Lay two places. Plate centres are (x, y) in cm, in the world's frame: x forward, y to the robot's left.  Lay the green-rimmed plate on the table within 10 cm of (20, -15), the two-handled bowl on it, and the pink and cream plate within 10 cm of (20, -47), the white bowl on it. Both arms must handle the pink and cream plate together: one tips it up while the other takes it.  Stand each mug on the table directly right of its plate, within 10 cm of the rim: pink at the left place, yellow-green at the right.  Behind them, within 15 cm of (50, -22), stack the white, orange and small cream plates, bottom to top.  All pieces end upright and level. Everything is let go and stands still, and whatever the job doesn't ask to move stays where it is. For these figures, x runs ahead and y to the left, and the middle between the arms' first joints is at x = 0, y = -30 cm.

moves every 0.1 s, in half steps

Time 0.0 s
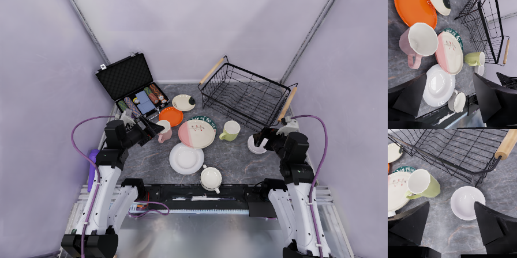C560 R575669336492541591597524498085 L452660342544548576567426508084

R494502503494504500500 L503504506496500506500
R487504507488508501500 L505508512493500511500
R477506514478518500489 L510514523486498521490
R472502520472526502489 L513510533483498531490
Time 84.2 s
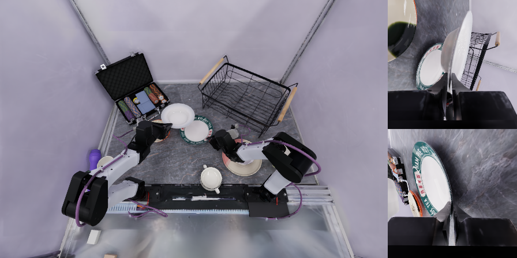C560 R513708352475561576553574458005 L461680363528548583519412544005

L495432532527488492496
L498440526525492494496
R500490498504500504495 L500450520521496494496
R500478498509500509495 L503464512516498495496
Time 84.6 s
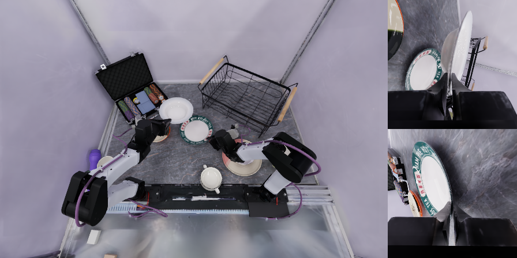C560 R513708352475560576553574458005 L460675366524540588515409538005

R500462498513500515495 L504478504510500497496
R500452498516500519495 L502488500
R500450500516500519496 L502496498
R496444506516500521496
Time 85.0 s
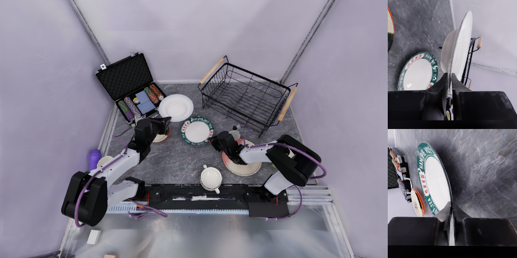C560 R515706350473558577551576460004 L461672367525536590513407534005

R491442511518502522496 L500504496
R487438515518502524496 L500506496
R485434517520502524496 L500506496
R484428519522502526496 L500508496
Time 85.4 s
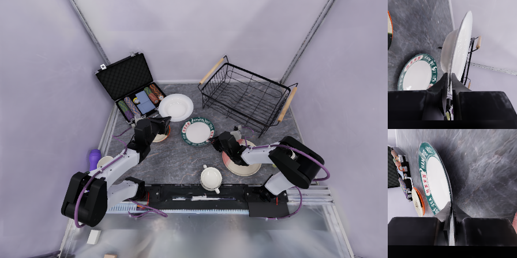C560 R516705349472558577551577461004 L461671367525535590513407533005

R482424521522502528496 L500508496
R482420523524502528496 L500508496
R480422524524502528496 L498508498
R480424524524504528496 L498508498
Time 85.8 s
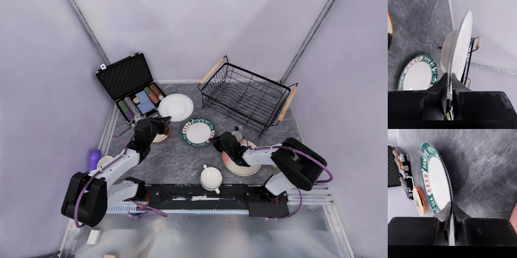C560 R516705348471557577551577462004 L461671367525535590513407533005

R478426526522504528496 L498508498
R478424528524504528496 L498508498
R476424528522504528496 L498508498
R476424528522504528496 L498508498
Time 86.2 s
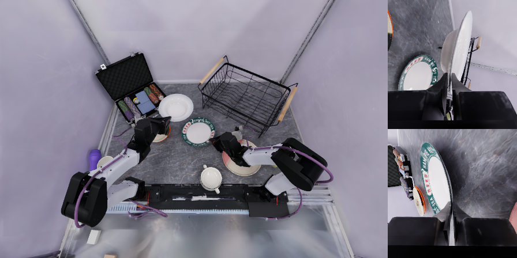C560 R516704348471556577550578462004 L461671367525536590513407533005

R478426526522504526496 L498508498
R478434524520504524496 L498506498
R482450521516504519496 L498506498
R487466517511502515496 L498504500
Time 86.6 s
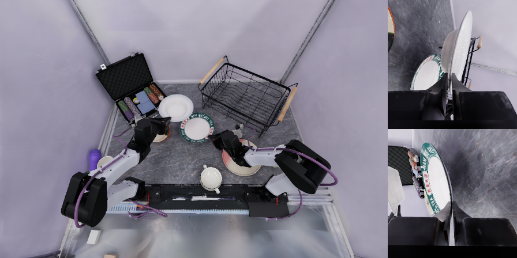C560 R514698350467549581543584467004 L461672367525536590514407534005

R491478511507502511496
R495486508505502506496
R498494504
hold
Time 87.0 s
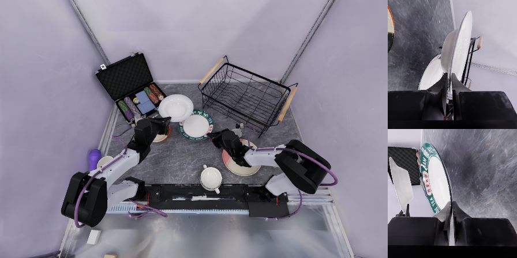C560 R513695352466544583539587469004 L461672367525536590514407534005

R502506500
R502508498
R502508498
R502508498
R502508498
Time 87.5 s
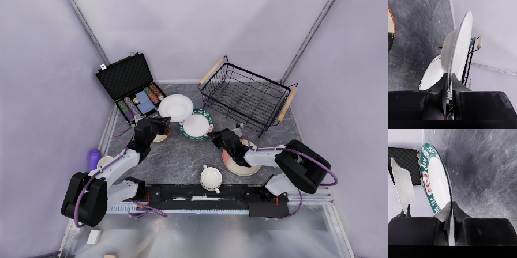C560 R513694352466544583539587470004 L461672367525536590514407534005

R502508498
R500508498
R500508498
R500508498
R500504498
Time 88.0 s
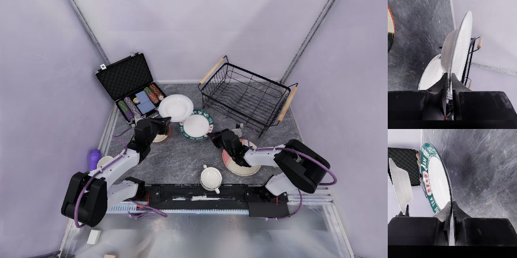C560 R513695352467545583539587469004 L461672367525536590514407534005

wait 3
R493502489498490498496
R482504480498482498496
R465504463496468496496
R448506448496454496496
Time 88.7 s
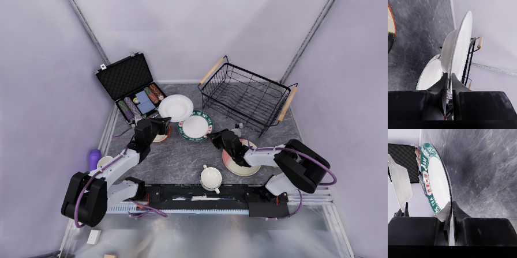C560 R512696351463545581541586471004 L461672367525537590514407534005

R439508437496444496496
R430506428494438496496
R422506419494434496496
R421506415494430496496
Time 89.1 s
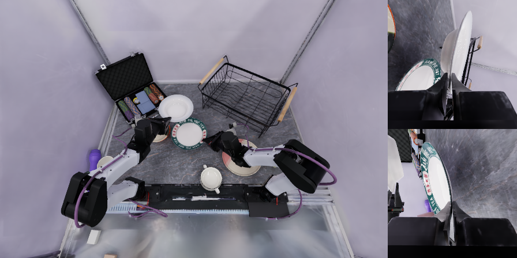C560 R506697343447548570549585479004 L461672367525537590514407534005

R419504417494430496496
R418498421494430498496
R418492421496430500496
R421490417496428500496
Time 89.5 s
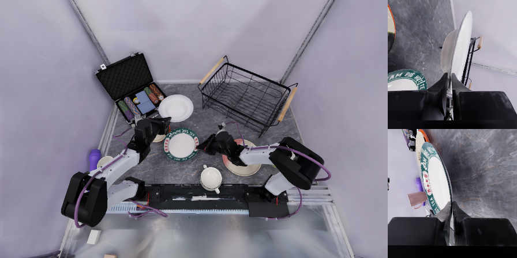C560 R497699334432552552555583490004 L461672367525537590514407534005

R428504420494432500496
R436516423494436500496
R455534438494452500496
R472546452496464500496
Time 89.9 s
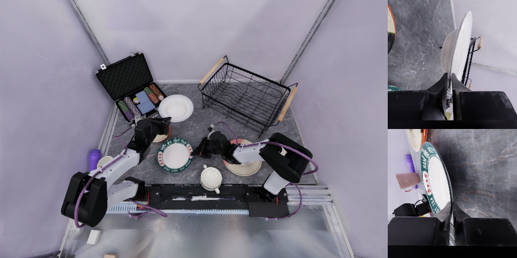C560 R491704327424556534559581499004 L461672367525537590514407534005

R479538466498476504496
R480524478501480508496
R488518479500484506496
R496516476498486500496
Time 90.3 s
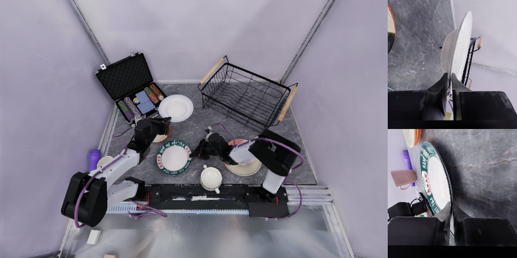C560 R489708327422553532557582502004 L461672367525537590514407534005

R502518474496488496496
R508524475497490492496
R510526475497490492496
R512530477497490490496
R512530475495492490496
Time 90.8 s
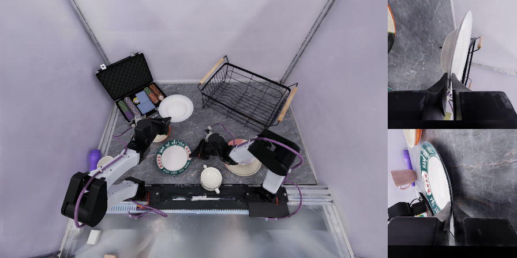C560 R488708327421553532557582503004 L461672367525537590514407534005

R512530475495492490496
R512528475495492490496
R512530475495492490496
R516540471494492481514
R521550468492492473508
R521550468492492469519
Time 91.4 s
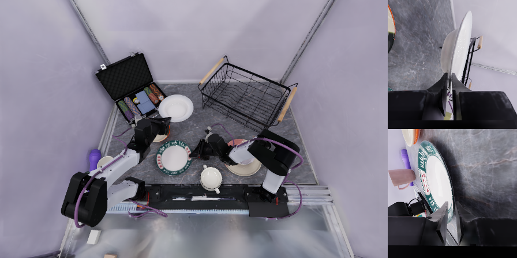C560 R489709326422554532558581504014 L461672367525537590514407534005

R519546469492492469510
R516536477492494473509
R524544476490494473500
R542540477490494473500
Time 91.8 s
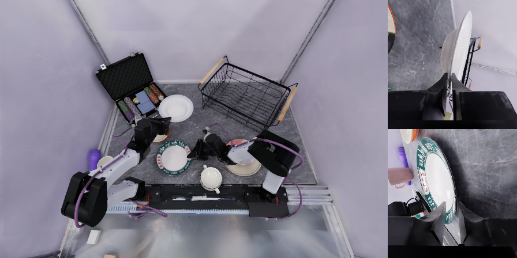C560 R487709326423556531560580506023 L461672367525537590514407534005

R558534479490494475500
R572530480490496475500
R580524480488496479500
R582516485488496481500
